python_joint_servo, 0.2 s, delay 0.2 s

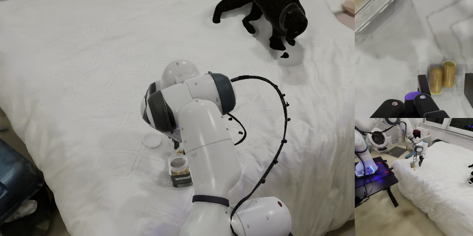R joints -3 54 -13 -93 17 145 38, 645 -172 34, -1 0 -100, 90 44 -1, 37. Camera -607 420 1454, 67 -31 -68, -42 -91 0
arm.servo_j([-0.056, 0.950, -0.224, -1.627, 0.298, 2.524, 0.668])
arm.gripper.move(0.037)

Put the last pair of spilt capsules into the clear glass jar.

arm.servo_j([-0.060, 0.968, -0.217, -1.621, 0.309, 2.544, 0.661])
